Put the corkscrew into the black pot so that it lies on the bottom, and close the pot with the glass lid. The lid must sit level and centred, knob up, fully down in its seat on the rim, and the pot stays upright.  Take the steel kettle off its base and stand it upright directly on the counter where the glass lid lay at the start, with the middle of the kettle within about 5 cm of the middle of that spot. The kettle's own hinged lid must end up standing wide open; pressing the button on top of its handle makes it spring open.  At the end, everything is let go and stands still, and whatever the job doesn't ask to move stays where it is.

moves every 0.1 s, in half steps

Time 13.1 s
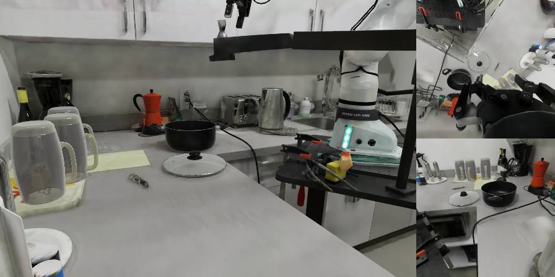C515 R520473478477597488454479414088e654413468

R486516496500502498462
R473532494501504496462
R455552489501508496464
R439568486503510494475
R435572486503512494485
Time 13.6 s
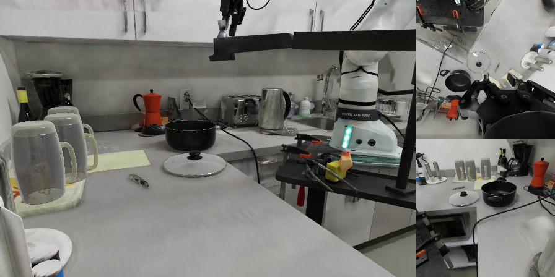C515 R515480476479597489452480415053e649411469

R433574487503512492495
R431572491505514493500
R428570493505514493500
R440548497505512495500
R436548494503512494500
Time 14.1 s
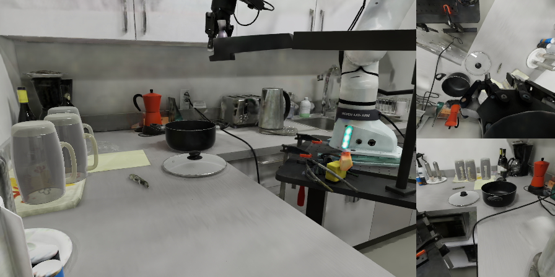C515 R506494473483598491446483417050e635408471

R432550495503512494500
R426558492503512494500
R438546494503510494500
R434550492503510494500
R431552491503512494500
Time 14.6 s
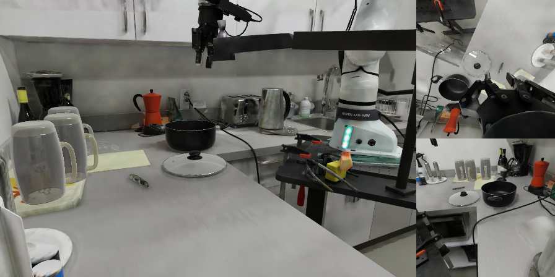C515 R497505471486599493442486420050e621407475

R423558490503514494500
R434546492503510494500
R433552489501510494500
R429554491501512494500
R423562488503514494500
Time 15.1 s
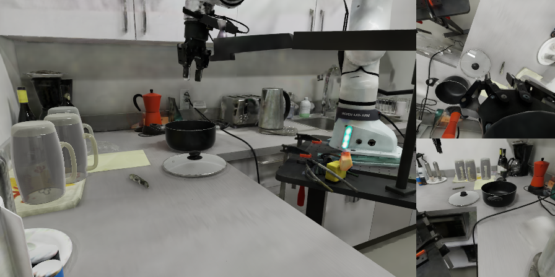C515 R488515469490599496437490423050e606409481

R435548490503510496500
R431552487501510496500
R428556484501512496500
R422562482503512496500
R434550483501510496500
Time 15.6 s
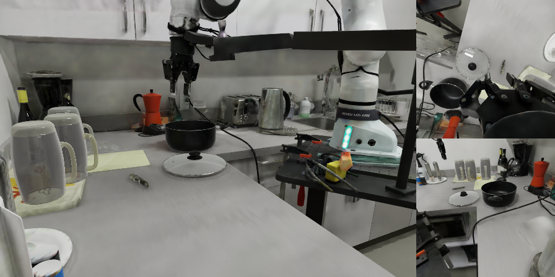C515 R478526467494600497433494426050e592415486

R431556485501510496500
R429558489503512496500
R423564488505514495500
R435552490503512496500
R435558488503512494500
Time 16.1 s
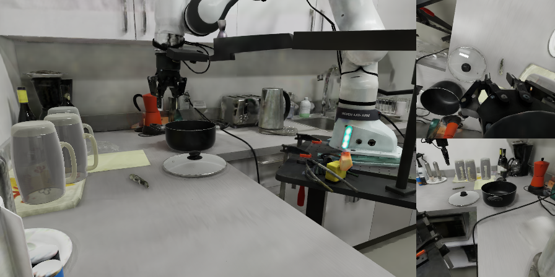C515 R469538464496600497429495430050e578423488

R434560492503512492500
R431566491505512493500
R442554493505510493500
R442558493505508495500
R440562495505506497500
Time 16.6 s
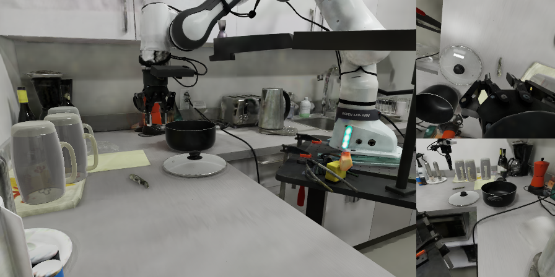C515 R460549461499600498426498433050e567434488

R436568494505506497500
R446556497505506497500
R450554496505506497500
R454546499506504499500
R458540499506504499500
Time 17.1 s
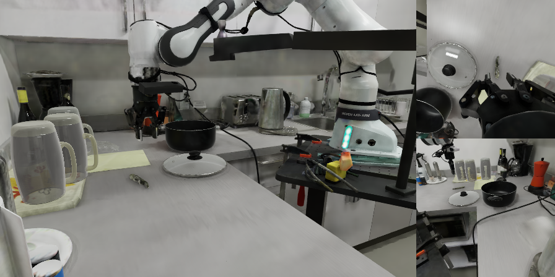C515 R453560459500600497426498433050e558444487

R462534500506504499500
R467528501506504499500
R471520504506504499500
R477516504506504499500
R479512507504504499500
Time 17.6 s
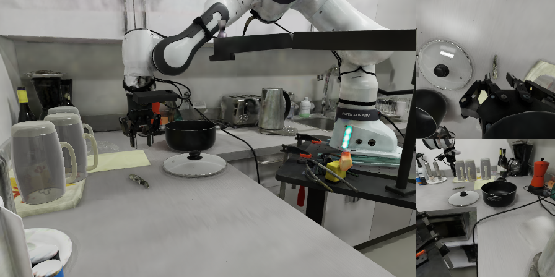C515 R449566458500600498425499433050e555450486

R481512507504504499500
R481512507506504499500
R481514505506502499500
R485510506506502499500
R487504504
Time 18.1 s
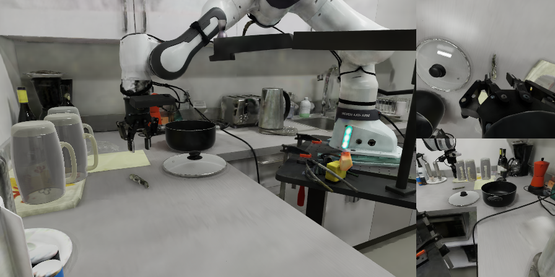C515 R447569458500600498425499434050e553453485

R491500507506502501500
R493496509506502501500
R493494509506502499500
R493494509506502499500
R495496507
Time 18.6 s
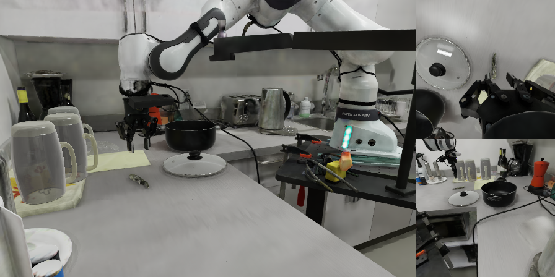C515 R446568458500600499425500434050e553454485

R495498503
hold
hold
hold
hold
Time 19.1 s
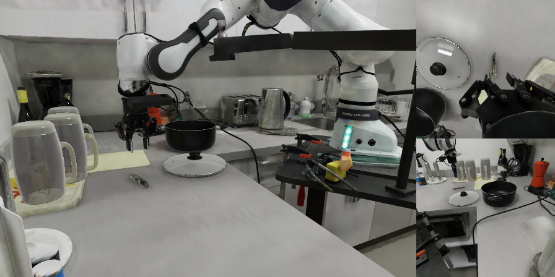C515 R446568459501600501425501434050e552455484

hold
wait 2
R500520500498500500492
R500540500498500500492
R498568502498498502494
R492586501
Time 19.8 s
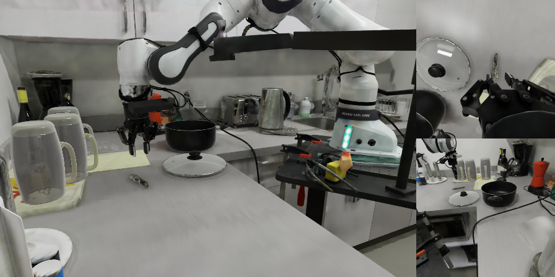C515 R447574459502600500425502434042e551457484

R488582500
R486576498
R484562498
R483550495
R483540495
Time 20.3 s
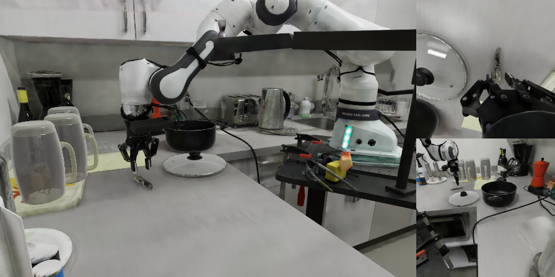C515 R447587459502600500425502434043e548465484

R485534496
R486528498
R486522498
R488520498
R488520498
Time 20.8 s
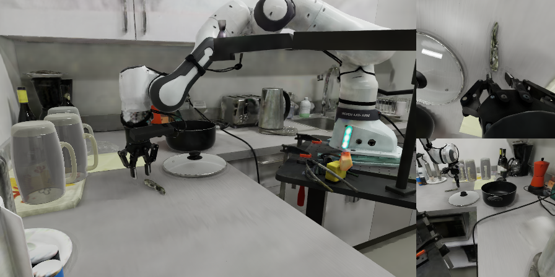C515 R446591459502600500424502435043e547469483

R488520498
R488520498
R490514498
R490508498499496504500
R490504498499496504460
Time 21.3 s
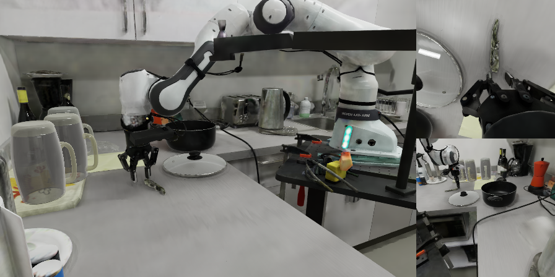C515 R446594459502600500424502435041e547471483

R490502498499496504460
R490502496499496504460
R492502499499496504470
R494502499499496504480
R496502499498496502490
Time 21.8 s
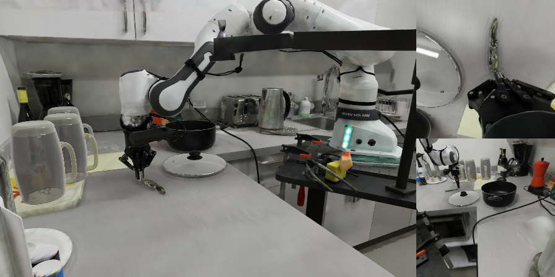C515 R445594459500600501425501434000e547471482

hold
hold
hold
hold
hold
